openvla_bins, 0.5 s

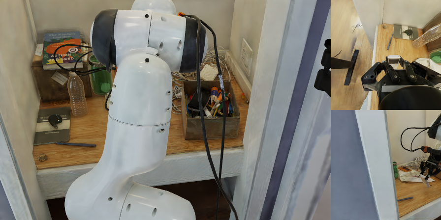R -167 20 1305, -59 64 49, -20 -71 67, 43. Camera 961, 0 -79 -62

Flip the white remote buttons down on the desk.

141 121 131 126 137 200 8
